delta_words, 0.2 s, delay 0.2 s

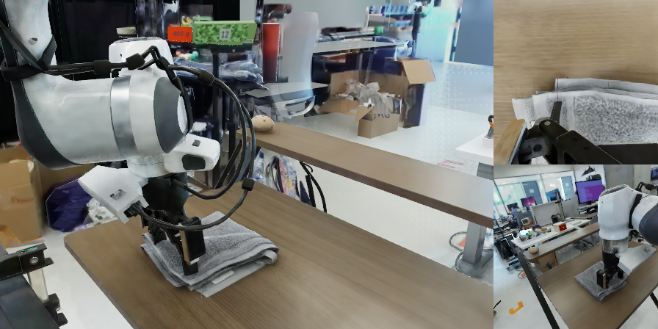R -113 385 607, 7 100 6, -64 0 77, 85. Camera 395, 0 34 94, 100 0 0

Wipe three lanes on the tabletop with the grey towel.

R left 67 down 17 away 21 tipleft 1 close 1
